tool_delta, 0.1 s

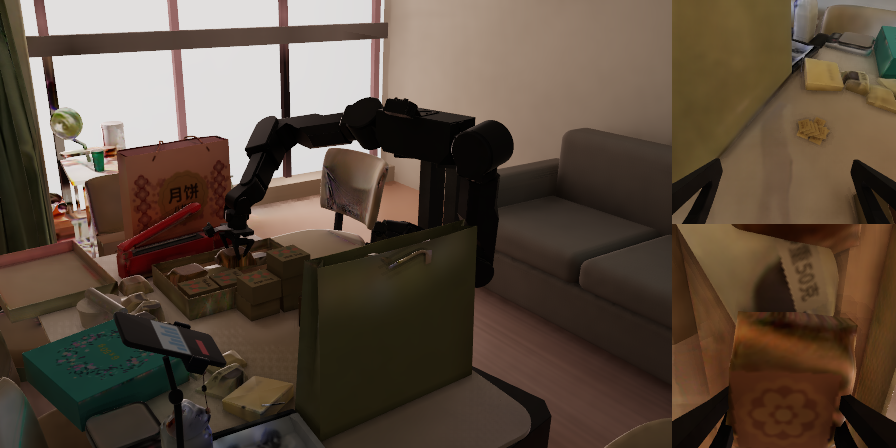R -303 786 1877, -8 100 -6, -57 0 82, 62. L 88 680 1468, -40 42 -81, -90 0 45, 99. Base. Camera 848, 0 34 94, 100 0 0

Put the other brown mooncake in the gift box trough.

R499500513500500500493 L500500500
